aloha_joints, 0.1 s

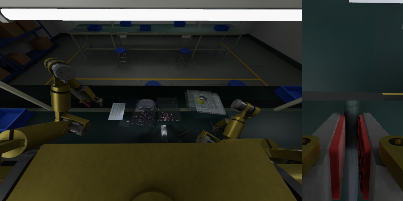R joints -81 100 -59 110 -14 -115 -28, 268 -578 52, -5 3 -100, 13 99 2, 8. L joints -121 -83 110 -117 -26 143 -36, 406 430 266, 0 2 -100, 1 -100 -2, 83. Torso joints 348. Base. Camera 63 1 836, 56 -1 -83, -1 -100 0
[-2.116, -1.445, 1.924, -2.048, -0.452, 2.492, -0.622, 1.00, -1.406, 1.742, -1.028, 1.917, -0.252, -2.015, -0.493, 0.09, 0.348, 0.000, 0.000, 0.000]

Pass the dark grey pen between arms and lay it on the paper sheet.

[-2.116, -1.485, 1.960, -2.036, -0.430, 2.496, -0.731, 0.97, -1.400, 1.765, -1.154, 1.975, -0.269, -2.106, -0.494, 0.03, 0.348, 0.000, 0.000, 0.000]
